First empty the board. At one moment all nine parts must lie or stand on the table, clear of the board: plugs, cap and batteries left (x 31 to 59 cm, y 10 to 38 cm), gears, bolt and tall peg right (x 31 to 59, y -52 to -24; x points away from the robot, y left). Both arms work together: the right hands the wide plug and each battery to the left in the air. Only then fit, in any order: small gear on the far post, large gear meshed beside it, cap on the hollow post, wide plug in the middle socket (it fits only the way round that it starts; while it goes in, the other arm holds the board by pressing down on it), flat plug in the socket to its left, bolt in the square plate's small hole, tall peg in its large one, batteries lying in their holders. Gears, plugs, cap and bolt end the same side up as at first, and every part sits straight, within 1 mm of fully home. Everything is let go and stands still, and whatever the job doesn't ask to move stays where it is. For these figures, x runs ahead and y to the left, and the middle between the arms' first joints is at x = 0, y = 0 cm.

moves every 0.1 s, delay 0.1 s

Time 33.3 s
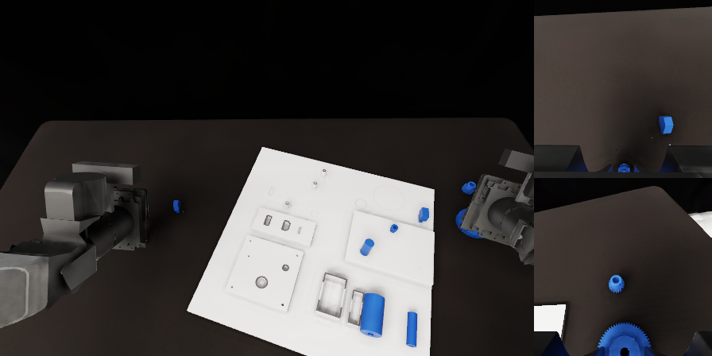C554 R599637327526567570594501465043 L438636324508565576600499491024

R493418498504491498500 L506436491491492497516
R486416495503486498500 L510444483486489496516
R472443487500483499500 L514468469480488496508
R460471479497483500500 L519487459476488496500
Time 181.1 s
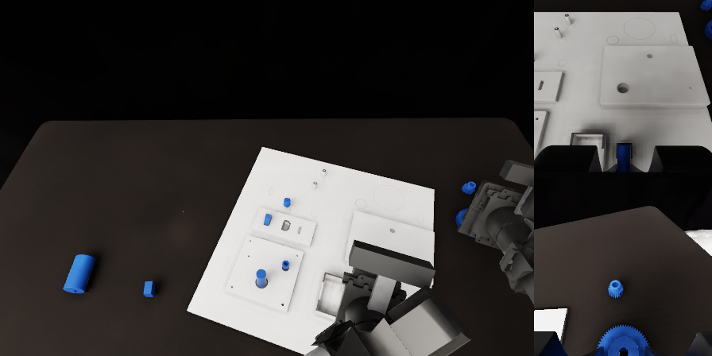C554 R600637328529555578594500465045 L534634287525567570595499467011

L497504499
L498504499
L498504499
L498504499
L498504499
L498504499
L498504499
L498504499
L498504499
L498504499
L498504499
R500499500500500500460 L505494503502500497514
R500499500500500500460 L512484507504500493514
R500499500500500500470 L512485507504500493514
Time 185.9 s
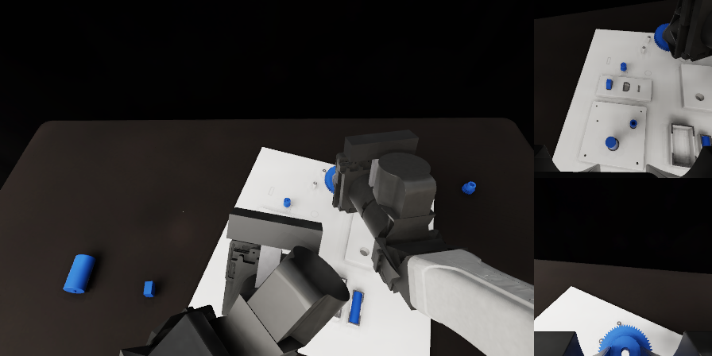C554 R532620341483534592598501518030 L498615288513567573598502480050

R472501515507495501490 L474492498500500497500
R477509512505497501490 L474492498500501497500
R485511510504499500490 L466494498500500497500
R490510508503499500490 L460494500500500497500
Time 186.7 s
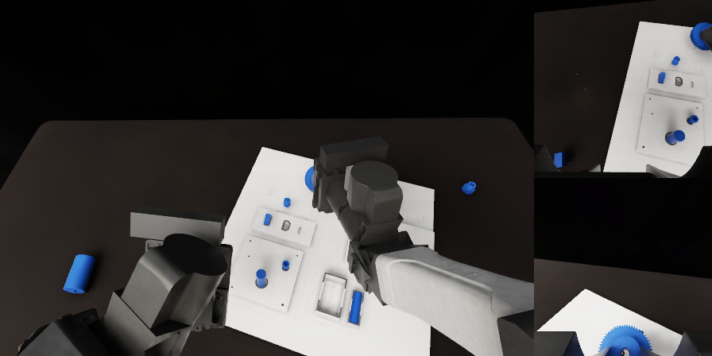C554 R524625344478530593597501523030 L473616290507568573599502488050

R496507503 L466496499501502497500
R496507503 L472495500501501497500
R497509502 L472495500501502497500
R497510501 L472495501502503497500
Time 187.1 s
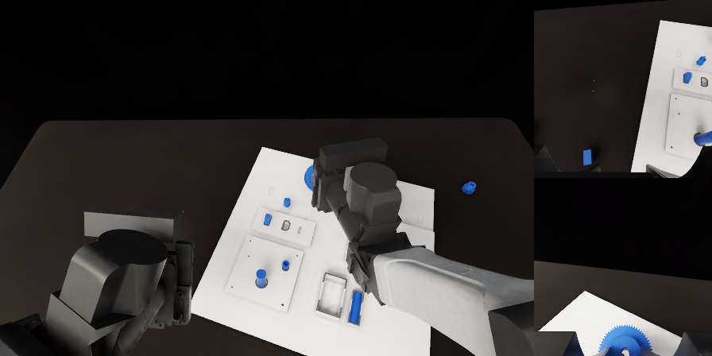C554 R524626345477528593597501523030 L461616290504568573600502492050

R497511501 L466497500502503497500
R497510500 L472496499502502497500
R497509500 L474495500502503497500
R497507500 L474495501502503497500
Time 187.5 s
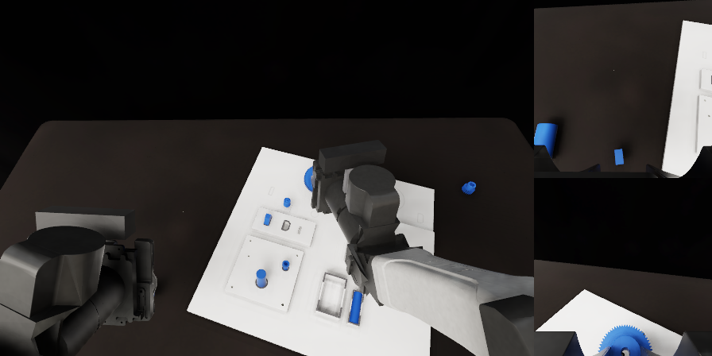C554 R524627345477528593597501523030 L449617291502568573600502495050

R497506501 L468497501502503498500
R497506501 L473497500502502498500
R497507500 L475497500502503498500
R497506500 L474497501502504498500
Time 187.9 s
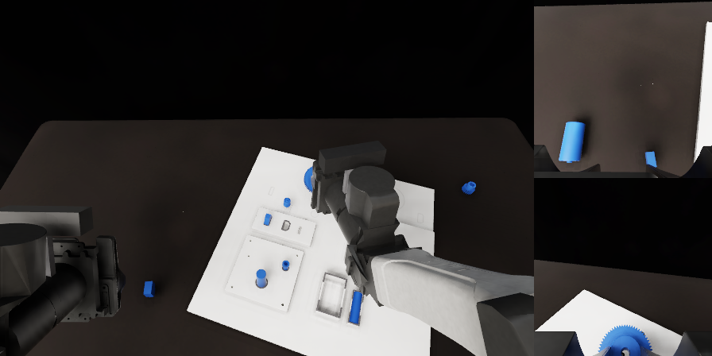C554 R524628345477528593597501523030 L436618292500568573600502499050

R497503500 L468497502502503498500
L474497501502503498500
L481503501502504498500
L487508500502505498500
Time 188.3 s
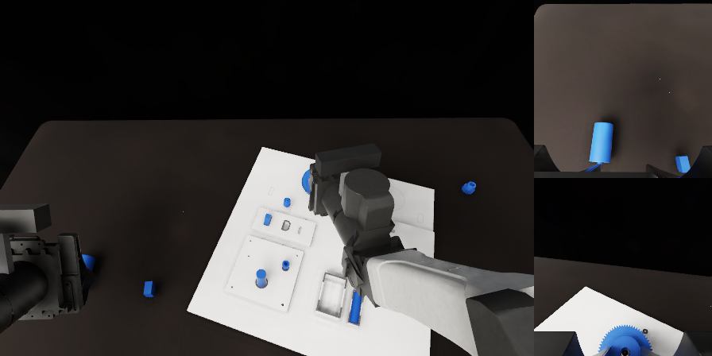C554 R523629345477528593597500523030 L425618292497568573600501503050

L488512500501504498500
L488512501501503498500
L491509502501503498500
L497505502502504498500
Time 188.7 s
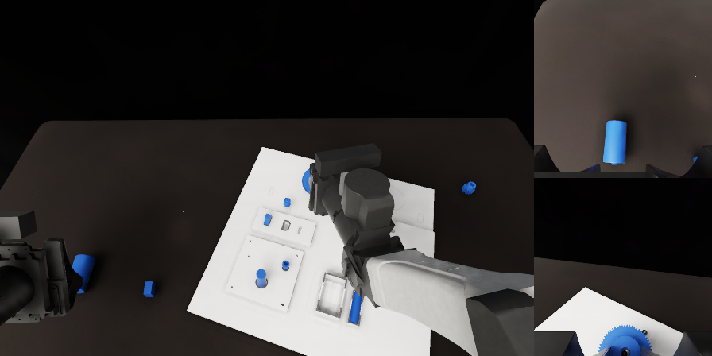C554 R523629345478528593597500523030 L418622292498568573600501502050

L500504502502504498500
L501505501502503498500
L500506500501503498500
L499507500
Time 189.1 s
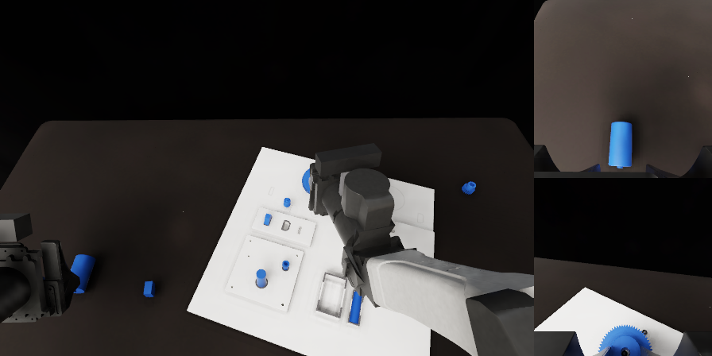C554 R523629345478528593597500523030 L416624293498567574600501502050

L499507500
L499507500501502498500
L501505500
L503502500
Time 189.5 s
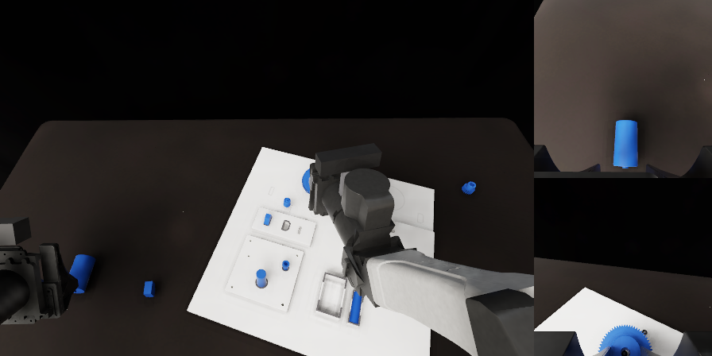C554 R523629345478528593597500523030 L415626293498568574600501502050

L504500500501502498500
L504499500501502498500
L504500499
L504500499
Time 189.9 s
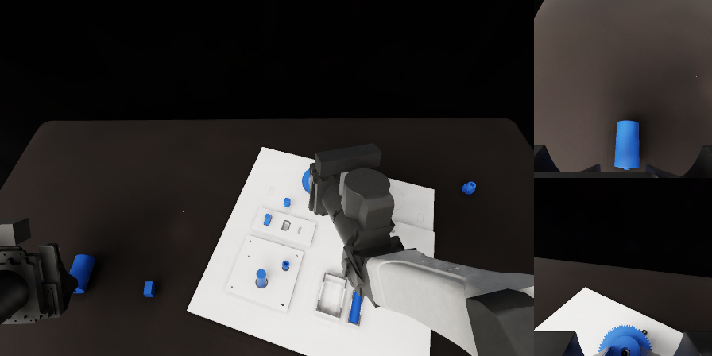C554 R523629345478528593597500523030 L414626293498567574600501502050

L504500499
L503500499
L502499500
hold
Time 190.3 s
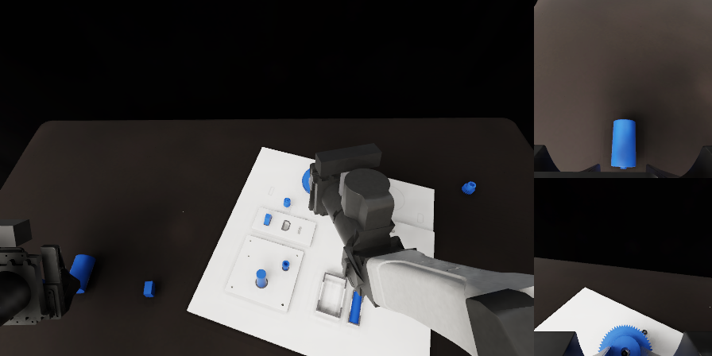C554 R523629345478528593597500523030 L415627293500567574600499500050

hold
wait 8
R500503499498500500490 L500503508
R500506498 L500507516501501501500
R500507498 L499507516
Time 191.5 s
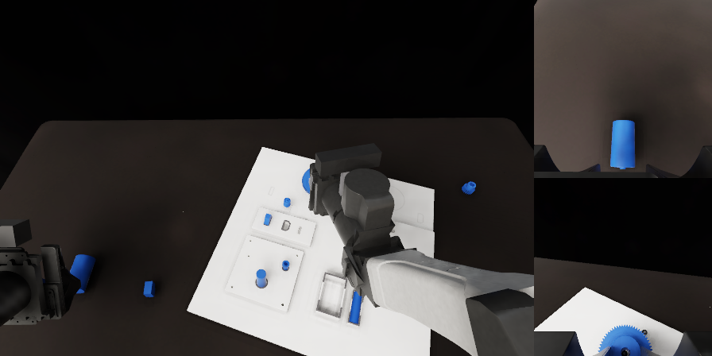C554 R523629345478528593597500523030 L415627293501567574600499500050

R500509497497500500490 L499510518
R500509497496500500490 L500506519501501501500
R500509497496500500490 L500504521
R500511496496500499490 L500504518
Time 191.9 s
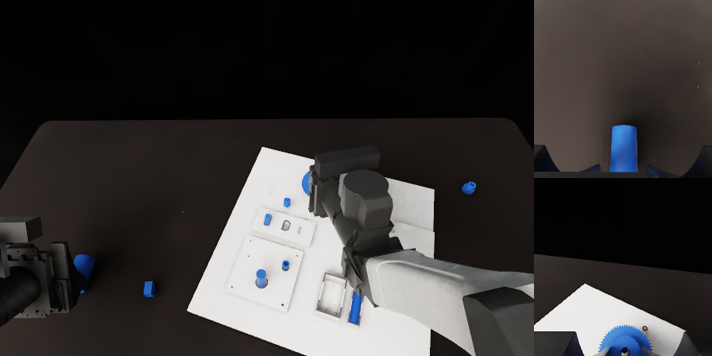C554 R523630345478529593597500523030 L415631296501568573600499500050

R500511496496500499490 L500505514
R500512496496500500490 L500505512
R500512496496500500490 L500507510
R500512496496501499490 L500509508500501501500
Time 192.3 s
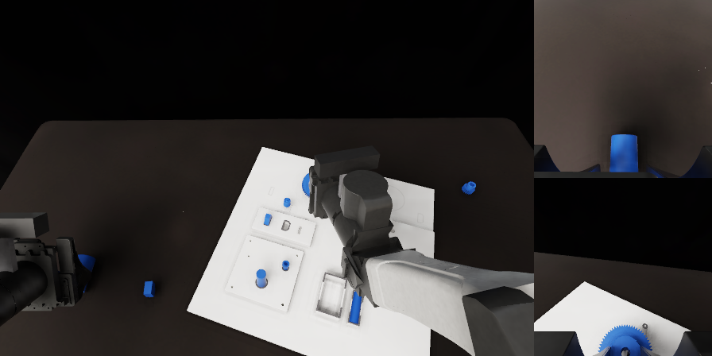C554 R523631345478530593597500523030 L415633299501567574600499499050

R500512496496500499490 L501510506
R500512496496500499490 L501508504
R500512496496501500490 L501506502
R500512496496500500490 L501506501
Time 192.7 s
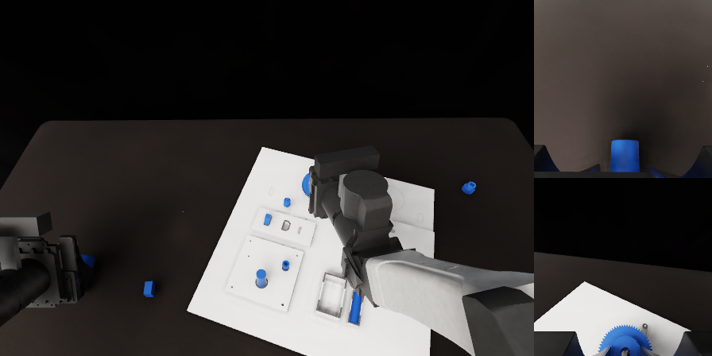C554 R523631345478530593597500523030 L415634300501566575600499499050

R500511496496500499490 L502507501
R500511496496500499490 L502507500
R500511496496500499490 L501506500
R501511497496501499490 L500503500
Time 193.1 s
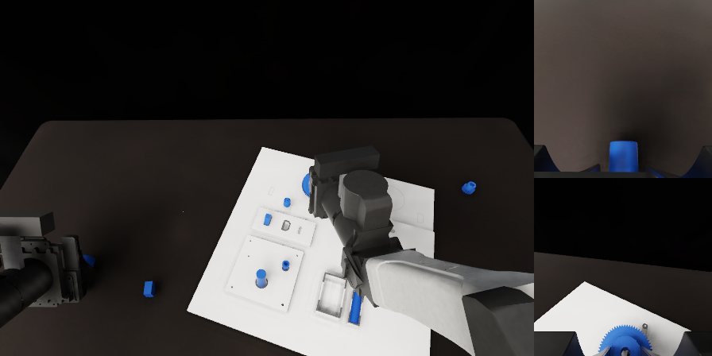C554 R523631345478530593597500523030 L415634301502566575600499498050

R501511497496500499490
R501511497496500499490
R501511496496500500490
R501511496496500500490
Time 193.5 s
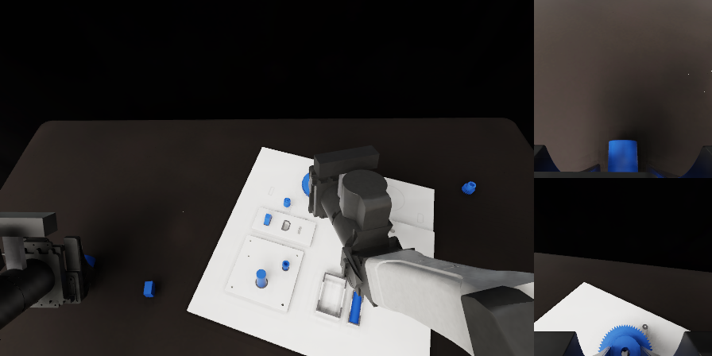C554 R523631345478530593597500523030 L416635301502567574600499498050

R501511496496500499490
R500511498496500499490
R500511501496500500490
R499511503496500500490
R499511503496500500490
R500508500497500499490
R501503499
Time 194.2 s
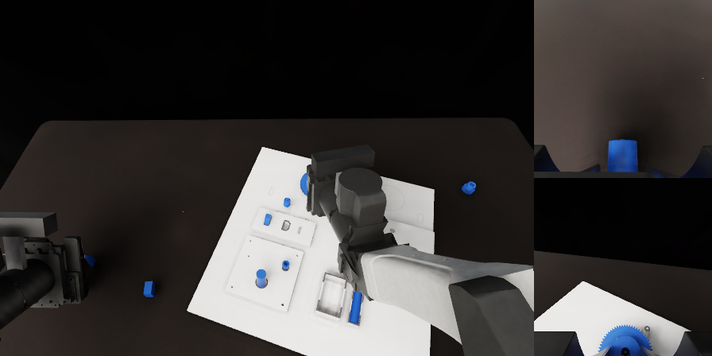C554 R522633346478531592597500523030 L416635301502567574600499498050

R501503499
R501503499
R501503499
R501503499
R501503499
R501503499
R500504499493500499490
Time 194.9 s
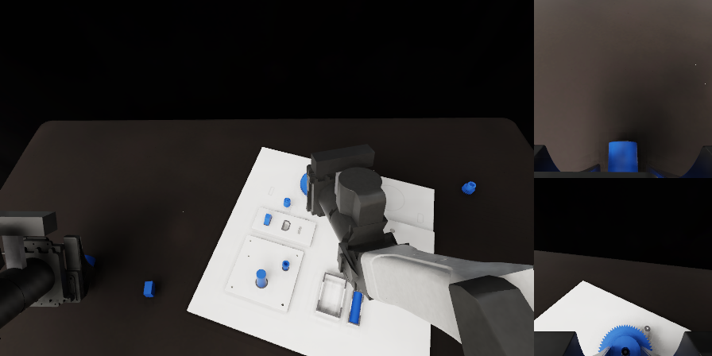C554 R522633347478532592597500523030 L416635301502567574600499498050

R500504500489500498490
R500505501484500497490
R500506500483500497490
R500504500483500497490
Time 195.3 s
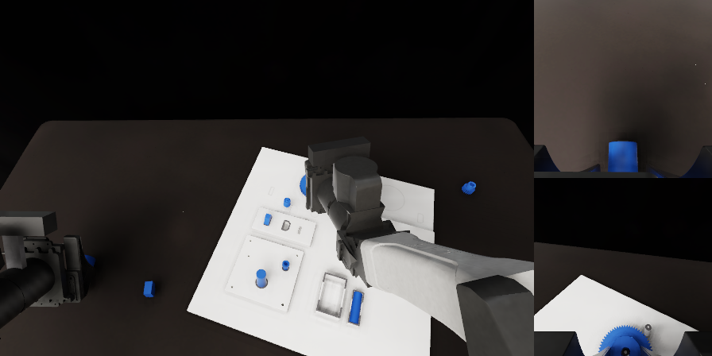C554 R522634347479542588597500523030 L416635301502567574600499498050

R501503499484500497490
R501502499489500498490
R501502498494500499490
R501503498
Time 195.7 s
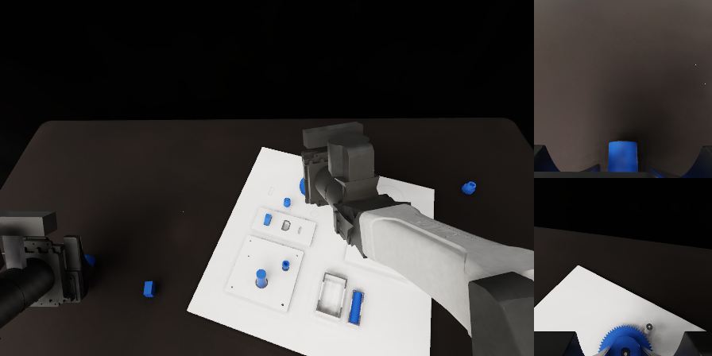C554 R522635348481555581597501523030 L416635301502567574600499498050

R501504498
R501504498
R501504498
R501504498
R501504498
R501504498
R501504498
R500504498
R500503498
R500503498
R500503498
R500504498
R500503498
R500503498
R500503498
R500503498
R500503498
R500503498
R501503498
R499492505503500501514 L500500500500500500460
R498481511507500502514 L500500500500500500460
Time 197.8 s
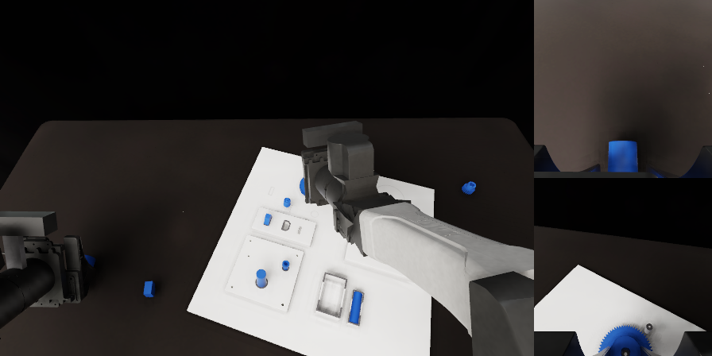C554 R522635348481555581597501523030 L416635301502567574600499498043

R497481511507500502514 L500501500500500500464
R497480511508500502500 L500500500500500500472
R496480511508500502500 L500500500501500500472
R497479511508500502500 L500500500500500500472
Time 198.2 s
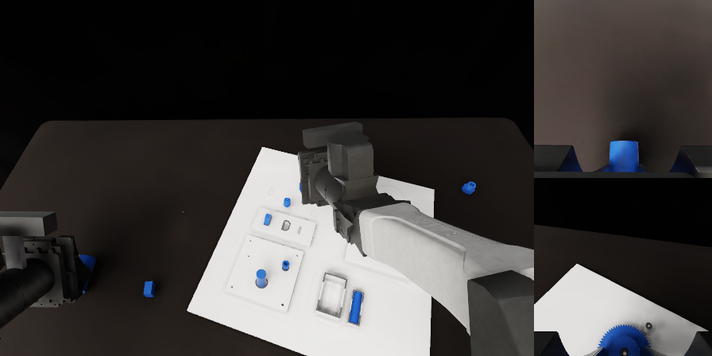C554 R522636348481556581597500522043 L416635301502567574600500498029

R497480511508500502500 L499486503502500500490
R498480511508500502500 L499471505504500500490
R497480511507500502500 L499466506504500500490
R498466507507500502500 L499450505505500501490
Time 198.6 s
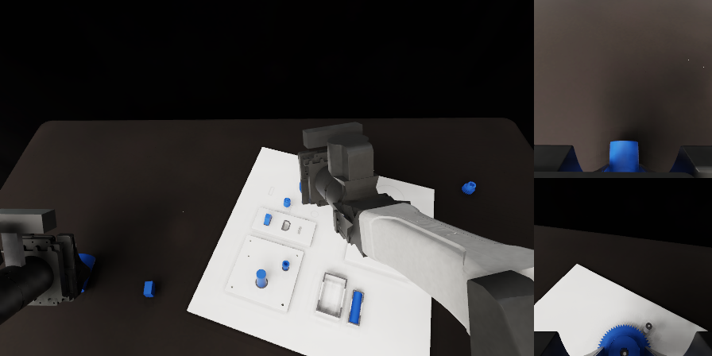C554 R522636348481555581597500522043 L415633301502567574600500498029

R499453503506500501500 L499441502503500501490
R512440499506505501500 L506437497500502500490
R523427496508509501500 L514437493497504500490
R520431500509508502500 L513461488495504500490
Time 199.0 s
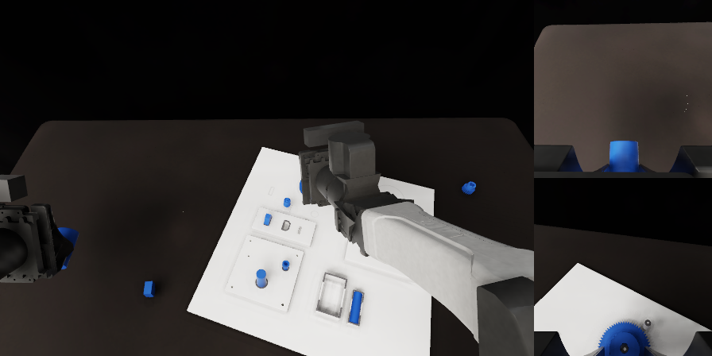C554 R523632346482556581598501522043 L416614305502563578600501497029

R532449501509510501500 L524486483493503500490
R542474499505510500500 L532506479491502499490
R550489496503511499500 L541510480491503499490
R542487498504509499500 L532505485494501499490
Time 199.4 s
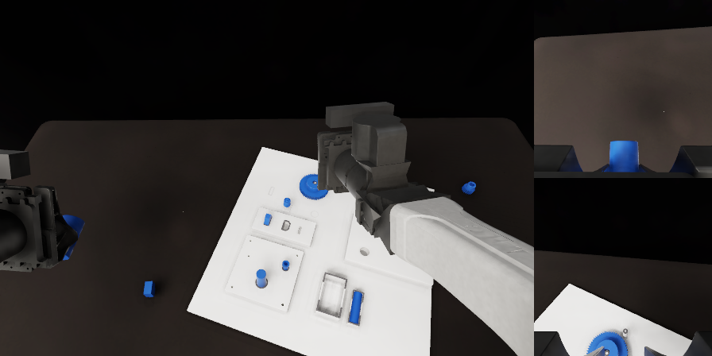C554 R531623346487552584599501514043 L425607304507566575600501491029

R533477501506508499500 L528503488496499500490
R524468505509506499500 L529501489497498500490
R523467505510505500500 L536501490498498500490
R518467505509504500500 L528499492
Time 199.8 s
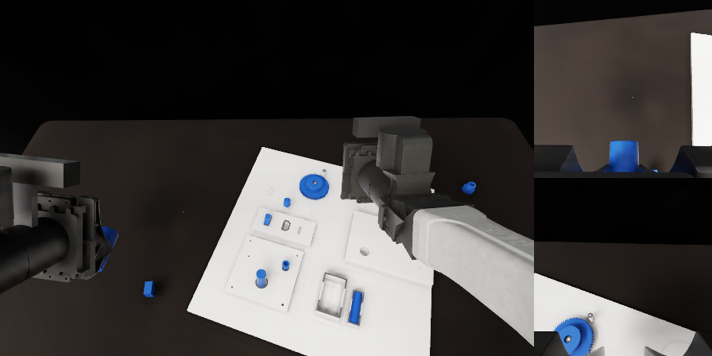C554 R542627344494556583600501506043 L437609301510570571599500486029

R523469504509505499500 L526500494498498499490
R524469504509505499500 L528500495497497500490
R526471503508505499500 L534501495497498500490
R521470504508504499500 L529501496
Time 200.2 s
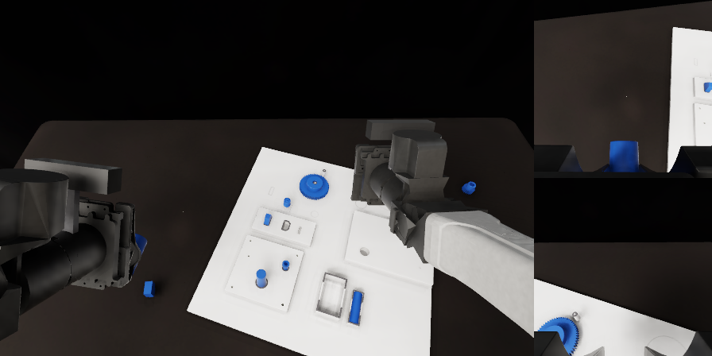C554 R547628343498555583600501502043 L449610299512572569599500483029

R529471504508505499500 L526502496498498500490
R536472502508506499500 L526501497498497500490
R544475500508508499500 L533500498498498501490
R538473501508506498500 L530500498
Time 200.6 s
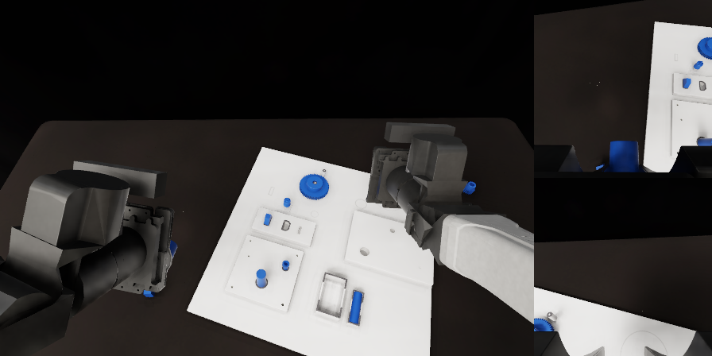C554 R556629342503556583600501495043 L460611297513574566598500481029

R537473502509506498500 L529500498499498500490
R537472503509505498500 L528501498498498500490
R541474503509506498500 L533501498
R535474503508505498500 L529501497499499500490
